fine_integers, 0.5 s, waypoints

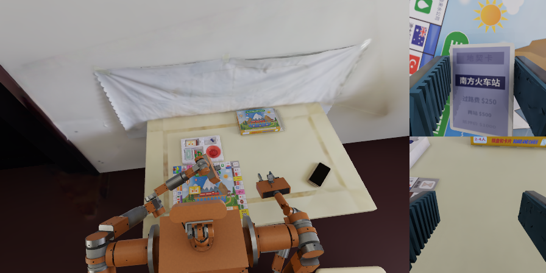R 400 -387 116, 88 8 -47, 9 -100 1, 59. L 460 -105 65, 13 -33 -94, -96 -27 -4, 42. Camera -147 -15 1348, 57 -3 -82, -9 -100 -3
39967,-38733,11618,-26527,-1271,-15993,5927,46006,-10500,6473,23264,-17707,4544,4186

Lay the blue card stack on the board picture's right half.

40051,-38759,11706,-26579,-1368,-16039,6018,39053,-14086,2873,20062,-20815,4183,3613
